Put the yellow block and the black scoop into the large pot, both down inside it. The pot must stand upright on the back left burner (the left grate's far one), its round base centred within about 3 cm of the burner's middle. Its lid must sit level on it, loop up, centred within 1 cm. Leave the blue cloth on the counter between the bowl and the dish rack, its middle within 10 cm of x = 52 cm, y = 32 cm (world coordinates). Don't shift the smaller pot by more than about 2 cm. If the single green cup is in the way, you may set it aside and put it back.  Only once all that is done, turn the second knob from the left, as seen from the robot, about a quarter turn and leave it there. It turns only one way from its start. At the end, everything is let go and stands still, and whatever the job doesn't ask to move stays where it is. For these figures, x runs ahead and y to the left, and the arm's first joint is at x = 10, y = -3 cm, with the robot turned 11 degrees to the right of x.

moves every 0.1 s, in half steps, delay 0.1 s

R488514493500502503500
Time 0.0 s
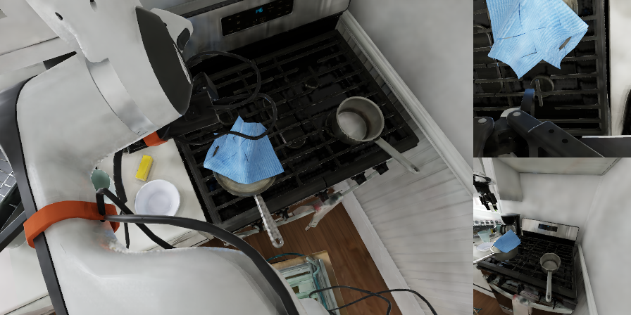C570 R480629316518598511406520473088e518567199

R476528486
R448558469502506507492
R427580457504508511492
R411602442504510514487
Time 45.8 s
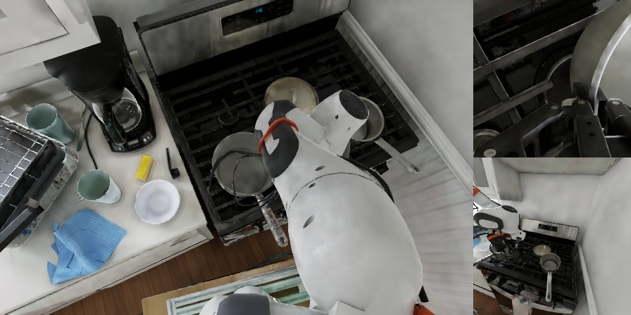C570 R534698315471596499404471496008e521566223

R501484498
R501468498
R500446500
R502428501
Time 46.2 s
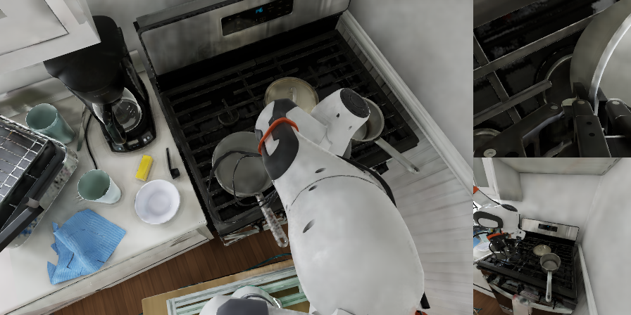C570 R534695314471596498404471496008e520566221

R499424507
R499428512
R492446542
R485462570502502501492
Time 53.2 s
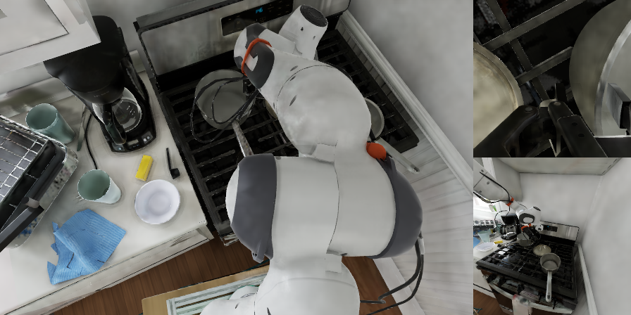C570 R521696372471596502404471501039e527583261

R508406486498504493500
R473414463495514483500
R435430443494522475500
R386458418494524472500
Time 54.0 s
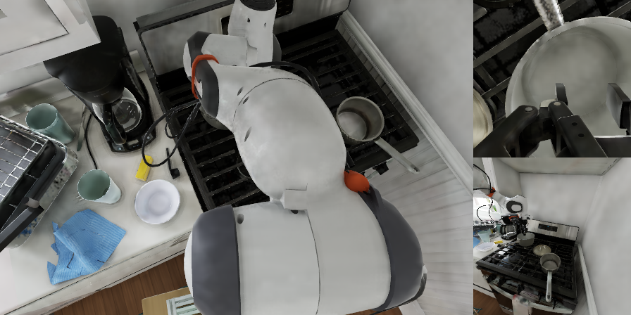C570 R496683358489599502402488514039e517573246

R358520390500516490500
R359528394499516492500
R359536398501514493500
R360542402501512493500
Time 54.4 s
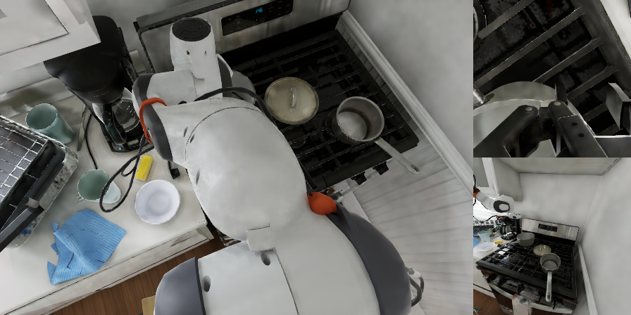C570 R472687343493600502402493518039e511570239

R358548405501512496500
R361554408501510496500
R360558412500510497500
R372560424498508499504
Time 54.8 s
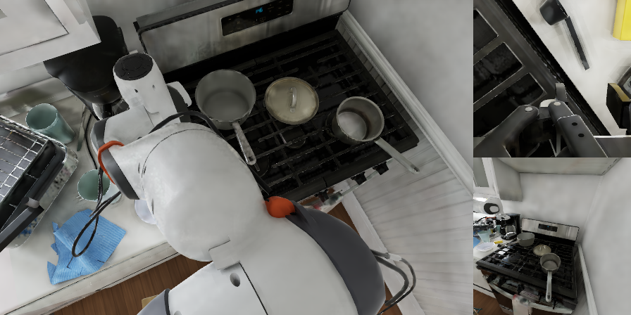C570 R450694328496600503402495521039e507571238

R381560434498508499500
R412550456498508499500
R438540472497508500500
R465524490499508502500
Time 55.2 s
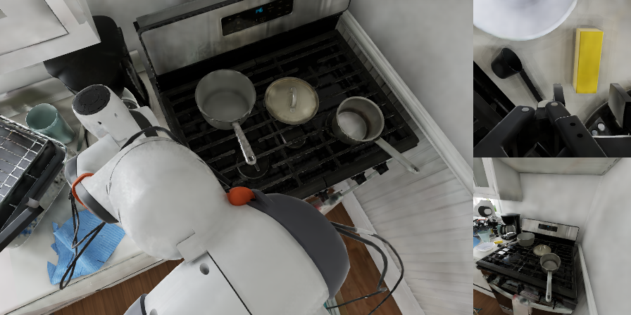C570 R434701318497600503402496522043e503572240

R482514501499506502500
R489508507499506502500
R491504505
R491504505
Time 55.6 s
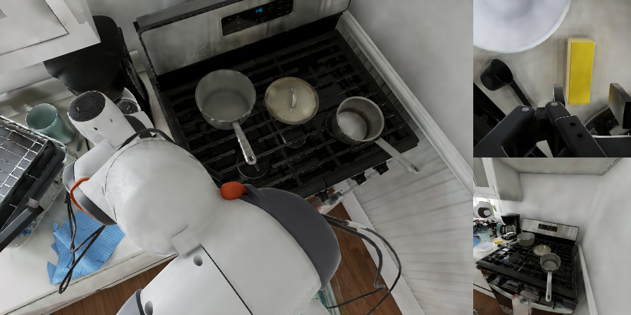C570 R433702318496600503403496522043e502573242

R492504504
R492506504
R495506503
R496504502
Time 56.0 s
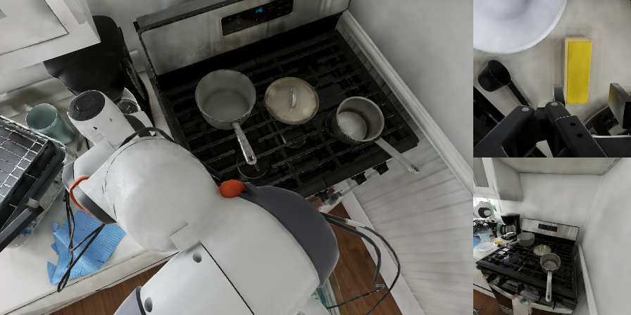C570 R432703318496600503403495524043e502573242

hold
hold
hold
R504498498
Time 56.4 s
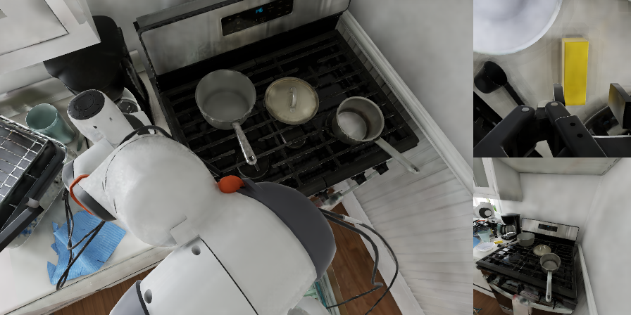C570 R432703319496600503403495524043e501573243

R504498498
R504498498
R502498497
R502498497
R502498497
R502512497
R501528496
R499550494500498497500
R498570493
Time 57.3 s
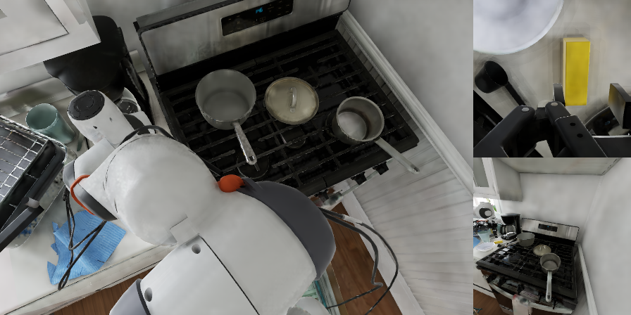C570 R432705319497600502403497524043e501574245

R492578497
R493578499
R493572502
R492566504
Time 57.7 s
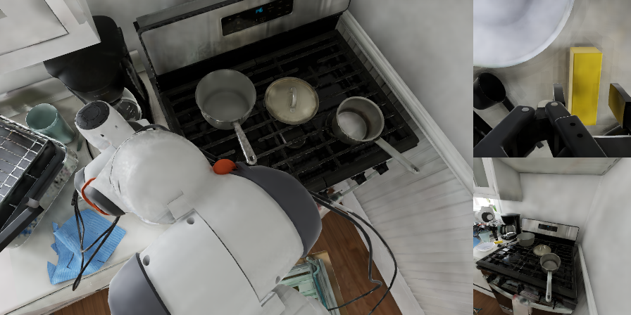C570 R432715318498600502403497523043e499577250

R492554504
R492544504
R492530507
R492518507
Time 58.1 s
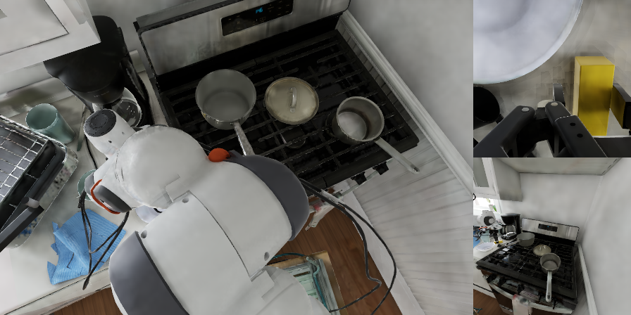C570 R432722317498600501403497523043e498580254

R494510508
R494506508
R494504508503502502460
R492506507503502502460
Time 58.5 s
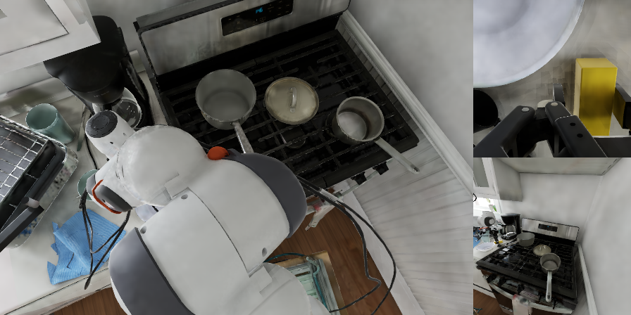C570 R432722318497600502403497523040e497580255

R493506505502500501460
R496506502502500501470
R497506500500500500473
R500506500500500500473
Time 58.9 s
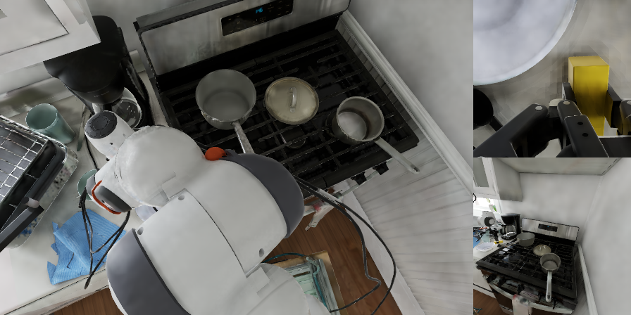C570 R431722318497600503403496523027e497580255

R500506500500500500473
R500506500
R500506500
R501506498
R501504498
R492494494
R483482489
R483456489
R485430490
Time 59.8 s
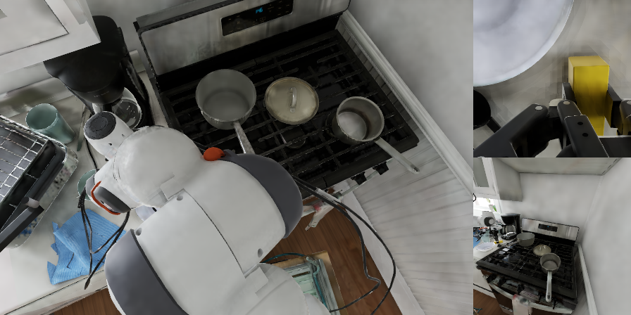C570 R430722318497600503403496523027e496580254

R492416494
R504410495500502497490
R510424490
R514444488
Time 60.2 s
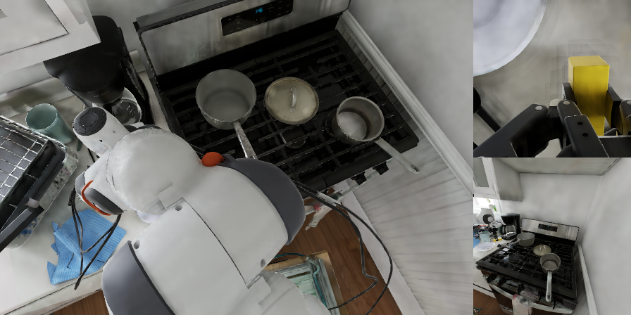C570 R427714320496600505403495524027e497578251

R515460484
R514470483
R514474483
R514474483
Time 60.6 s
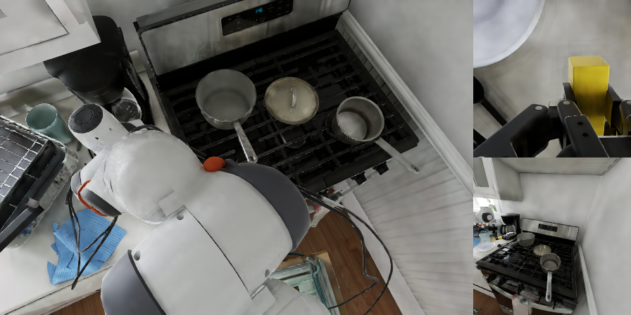C570 R428713319496600505403495525027e498577249

R511474486
R510480490
R509488492
R507498495
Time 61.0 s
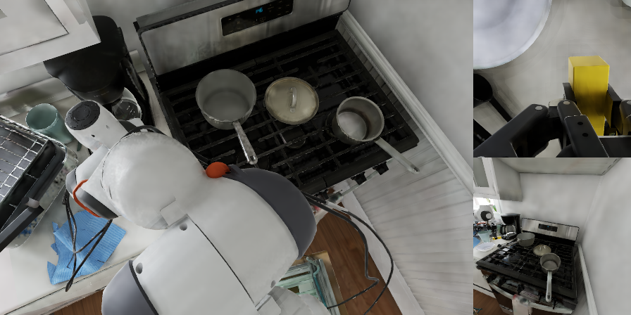C570 R429709318497600504403496524027e499576248

R502502497
R500504500
R498504503
R498502503
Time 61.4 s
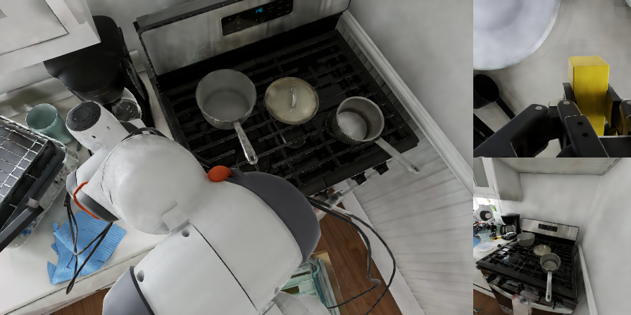C570 R430709317498600504403497524027e499575246

R495502503
R495502503
R495502503
R495502503
R495502503
R495502503
R503482510502498501490
R510462516
R540436539505494504490
R574414558508492506490
R607406577508492503490
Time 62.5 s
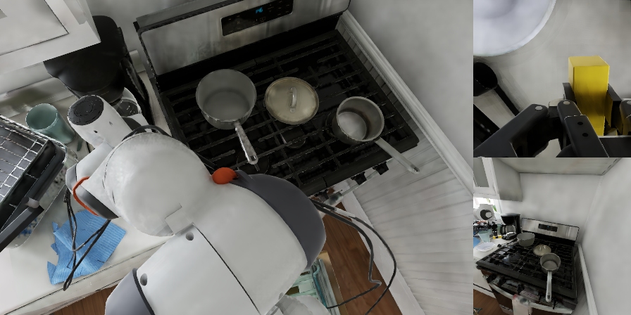C570 R432704322494600505403493521027e501574244

R628406586504494501490
R636412590
R633418593
R631426596
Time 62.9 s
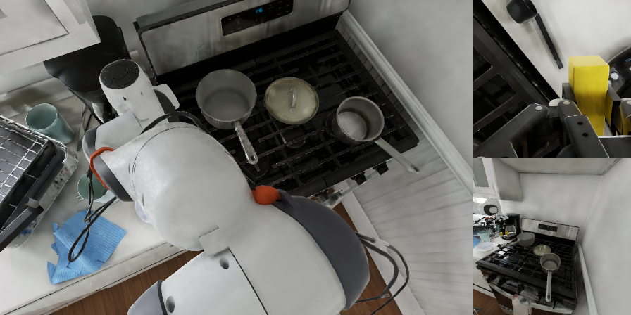C570 R451691337493599508402491519027e507571240

R628432596
R631442599496496502490
R633450600493494502490
R634468601491490505490
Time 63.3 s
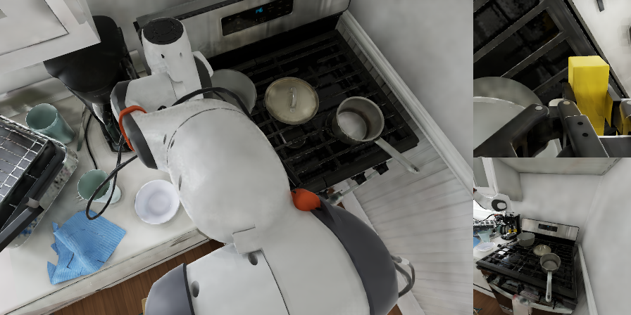C570 R475680354492599508402491518027e512572243

R635486604489486507490
R610522592489488507490
R589552581489488507490
R546586554492492504490
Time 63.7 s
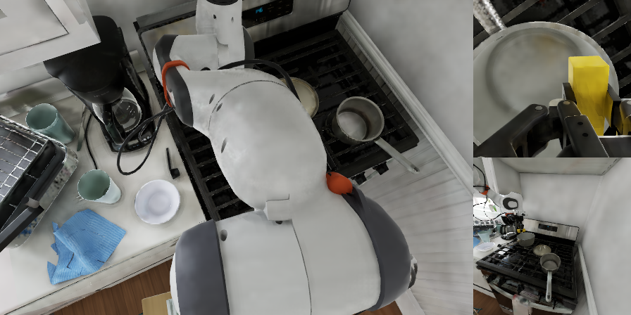C570 R492680365488599505402488513027e516575249

R517606534493494502490
R494616521
R488618518
R488606516
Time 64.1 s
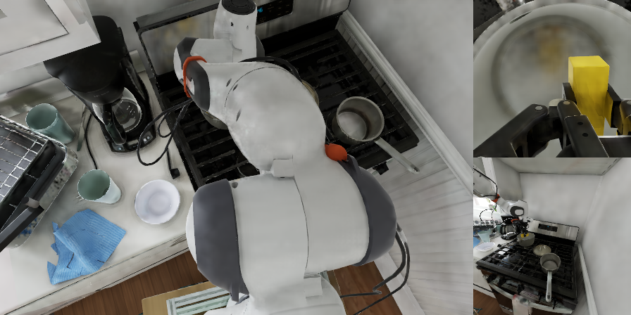C570 R494696368487599501402487512027e517580259

R489596511
R493574509
R497556508
R501532506
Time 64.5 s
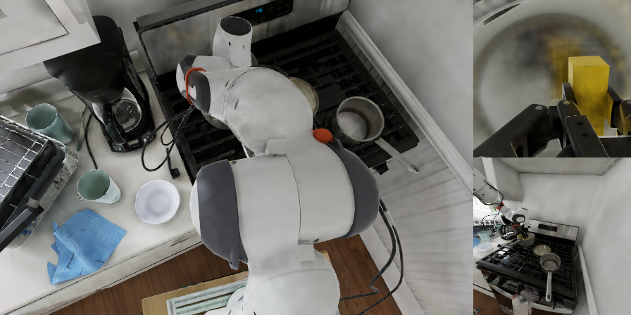C570 R492709369485599500402486512027e517585265

R503516505
R505506507504500495514
R505504507504500495514
R505504504504500495514
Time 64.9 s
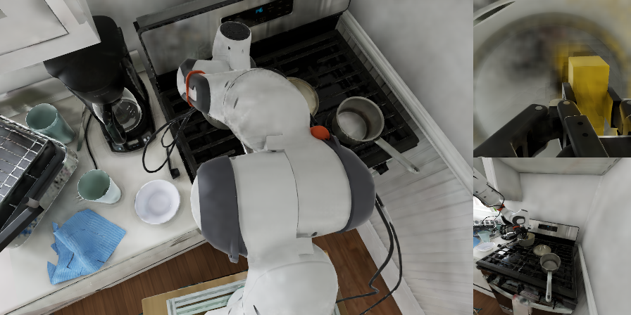C570 R492710369485599501402485512037e517586266

R506504502502500494507
R506506499
R504504498
R501504498
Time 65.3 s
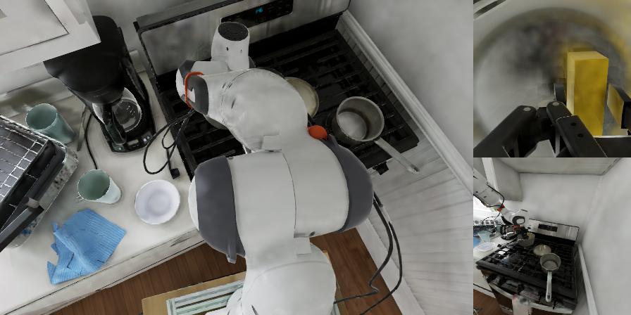C570 R492710370487599502401487510041e517586266

hold
hold
hold
hold
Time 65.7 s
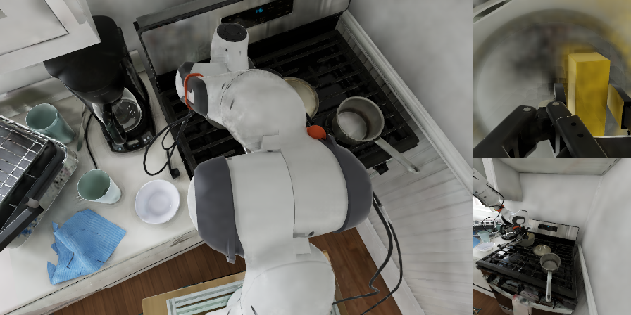C570 R492711369488599502401488512041e516586266

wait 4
R503478500
R506458499
R511416499
R517378495
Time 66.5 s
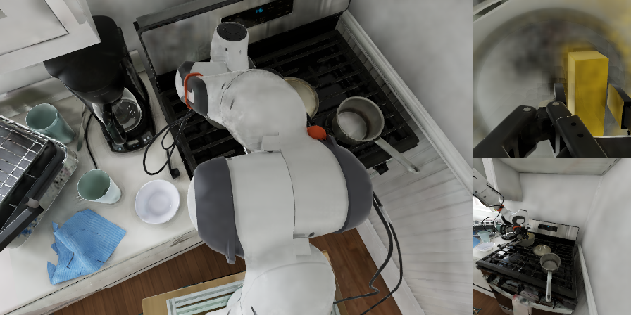C570 R492708370488599503401488512041e516584265

R509360482497498500500
R501360470497496500500
R463386437497488498500
R428414410498482493500
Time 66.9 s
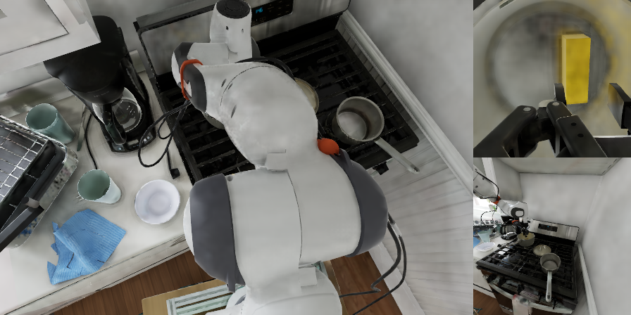C570 R492688369489599504401489509041e515578256

R395454384497474490493
R381482367496470486493
R384514363493470487493
R393538367493472487500
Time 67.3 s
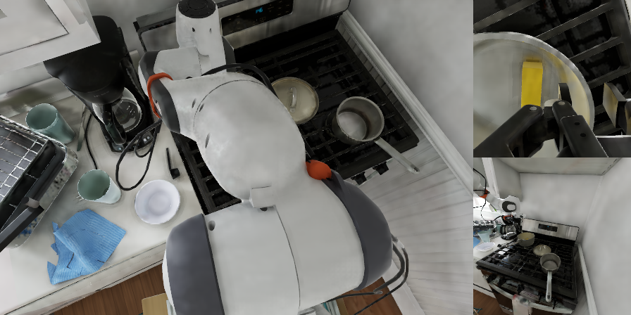C570 R474686355494600502400494496034e512574249

R403560377495476491495
R408574387496480492500
R420574401497482495500
R429572413498484496500
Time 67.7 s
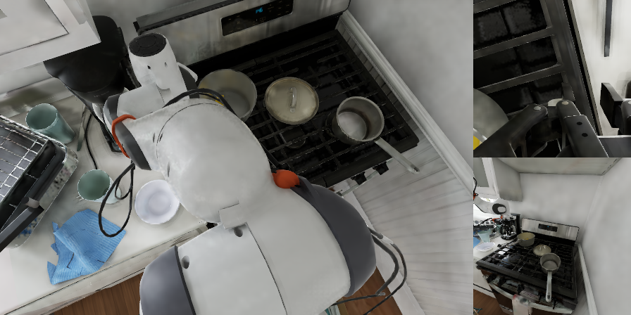C570 R458696337499600498401498484029e508573245

R446556437500490497500
R461544456498492499500
R479524478
R491510493
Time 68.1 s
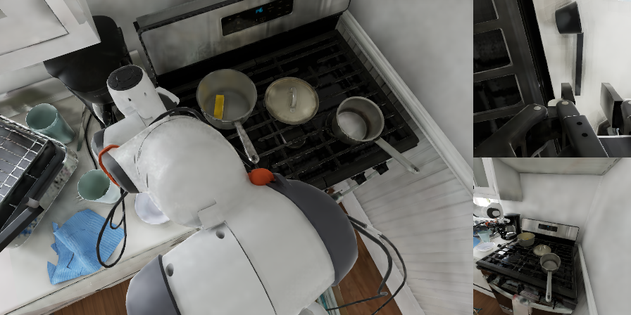C570 R451704328500600498402500479029e505574245

hold
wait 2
R500514500
R500528500502498501500
R501554498
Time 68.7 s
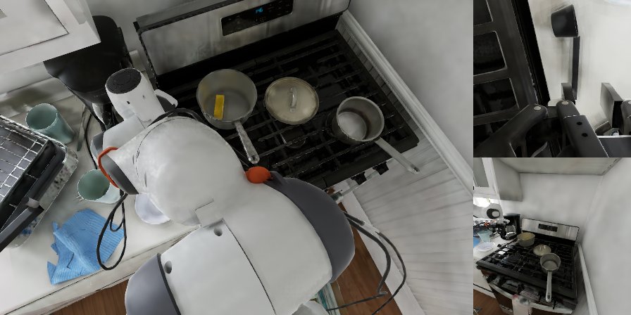C570 R450705328500600498402500478029e505574247

R502574497500496500500
R502580497
R503576500
R503566502
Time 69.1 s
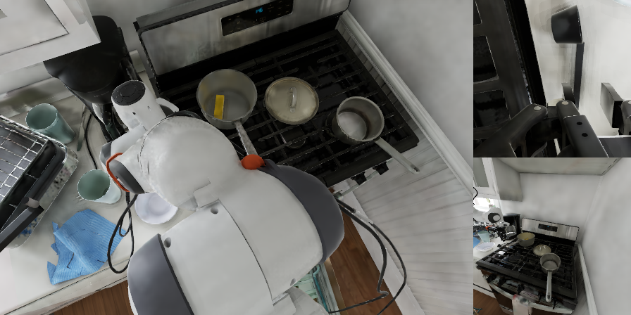C570 R450715327500600498403500476029e504577252

R503554502
R503542502
R502534504
R502522504
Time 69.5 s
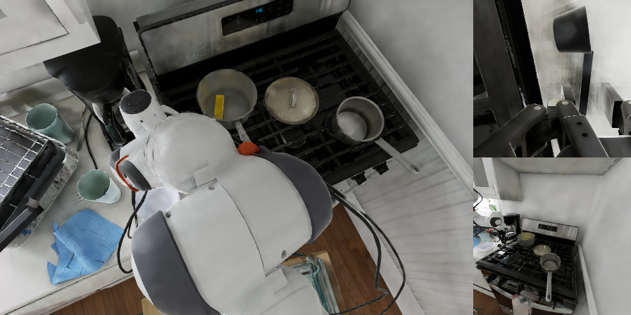C570 R450723327500600498403499476029e503580257

R502512504
R502504504
R501500506
R502500504
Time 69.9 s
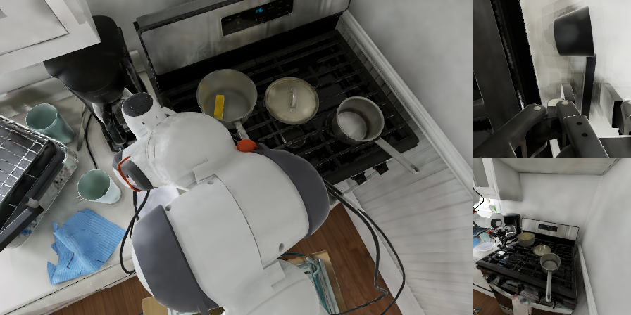C570 R450724327500600498403499476029e503581258

R502500504
R500500503501502498471
R500500503500500500471
R499500502500500500474
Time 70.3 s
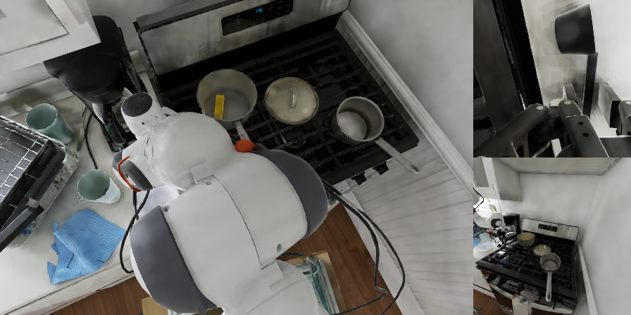C570 R451724328500600498403500477016e502581257

R500502500500500500484
R498502499500500500493
R498502499500500500493
R500502500500500500493
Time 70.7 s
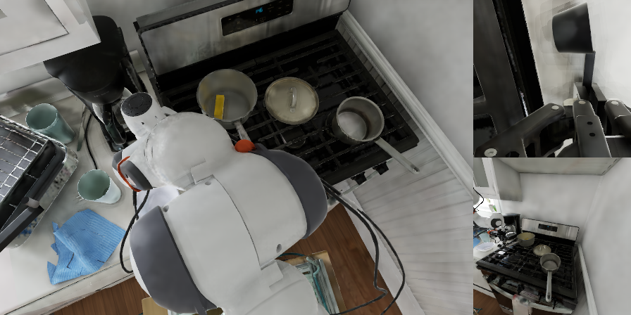C570 R451724328500600499403500477007e502581257

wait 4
R497490508
R494480518
R493456525
R495434526
R501428521
R505426517
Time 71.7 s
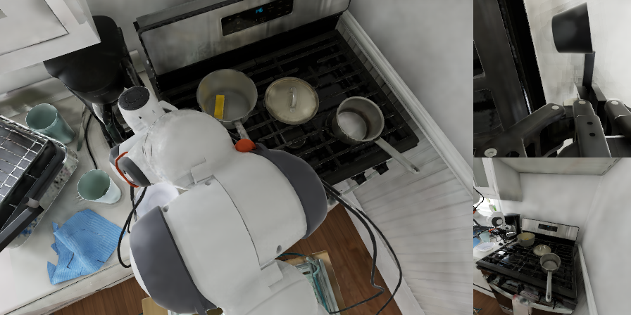C570 R449719333500600501403500478007e502580257

R506442502
R507458495494498501493
R507472488494496501493
R507480485494496501493
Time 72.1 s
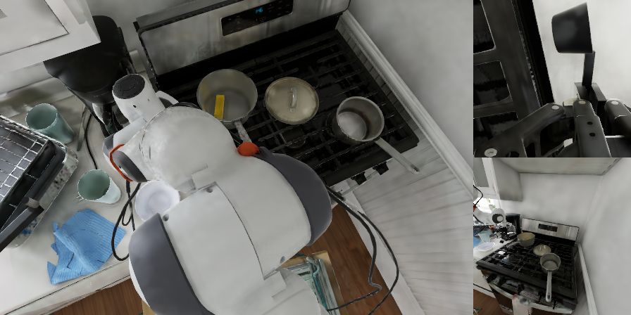C570 R449714335500600501402501479007e503579255

R507480485494496501493
R507480485494496501493
R506480487494498501493
R505484491
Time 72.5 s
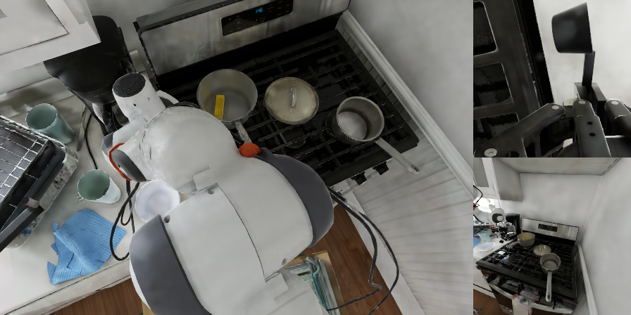C570 R450713334500600499403500477007e503579255

R502492494
R501498496
R500504497
R500506497
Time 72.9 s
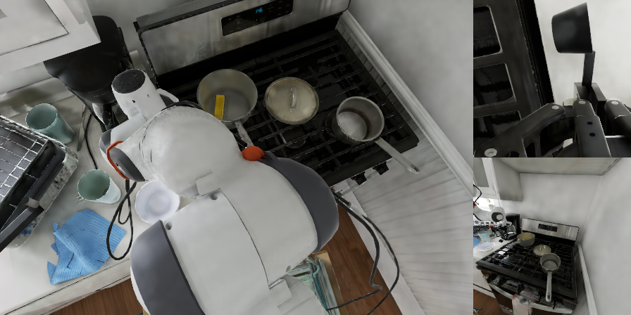C570 R450711334500600498403500477007e504578253

R501504498
hold
hold
hold
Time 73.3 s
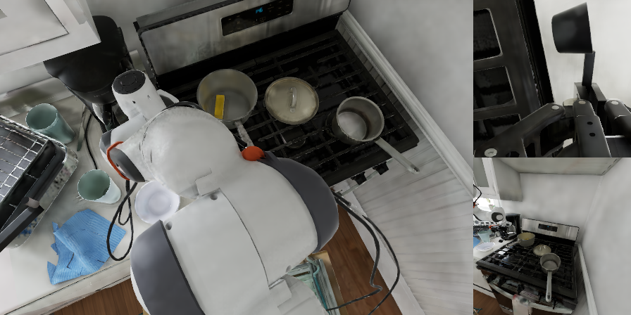C570 R450711334500600498403500477007e504577253

hold
R504484514
R511464524
R533430549
R553402568
R577384586500502500493
R591376595502504501493
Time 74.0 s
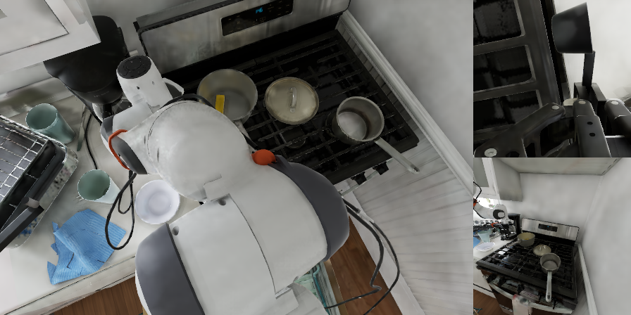C570 R457701341500600499402499478007e507576251

R605384599500516503493
R612396597496526505493
R622416597495538506493
R627432601493544505493
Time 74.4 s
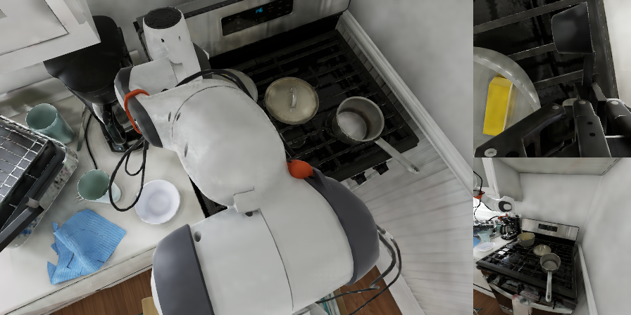C570 R474684355497600499401497490007e512575250

R633460603493542502493
R632484607493538499493
R606532594493530499493
R581568582494522498493
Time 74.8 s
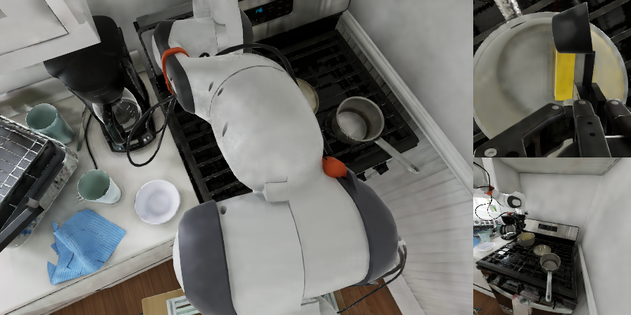C570 R498678369496600498401496509007e516578255

R539602557496514499493
R513618538497510498493
R496624530500506497493
R494624523502506497493
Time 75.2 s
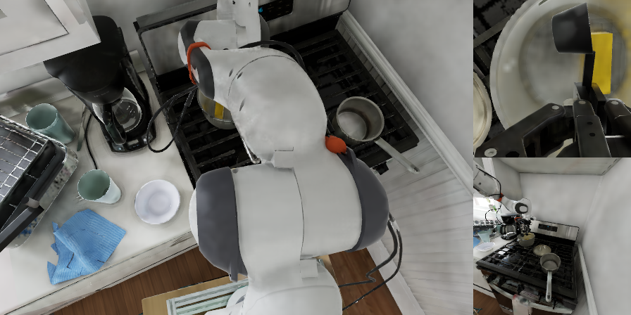C570 R502694372495600495401495513007e518584264

R497614520504504495493
R498602516504504495493
R500580513504504495493
R502562514503504492493
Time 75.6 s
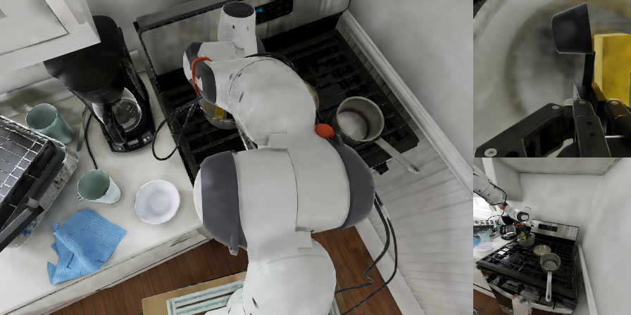C570 R501707372493600494401494514007e518588269

R504538514503502492493
R504522514503502492493
R504512514505502494514
R505510517505502494513
